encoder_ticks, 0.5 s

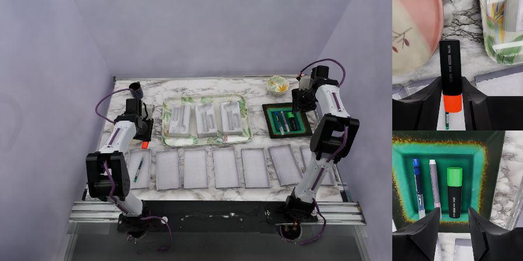R joints -16 119 103 -52 -7 -16, 446 -423 99, 40 1 -91, 2 -100 0, 39. L joints -1 94 67 -38 4 9, 354 295 78, 41 -8 -91, -19 -98 0, 27. Camera -151 58 962, 51 1 -86, -4 -100 -3
1861,3396,3224,1458,1968,1863,39,2038,3114,2806,1617,2096,2154,27

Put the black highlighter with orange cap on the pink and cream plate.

1861,3396,3224,1458,1968,1863,39,2148,3400,3130,1564,2105,2177,16
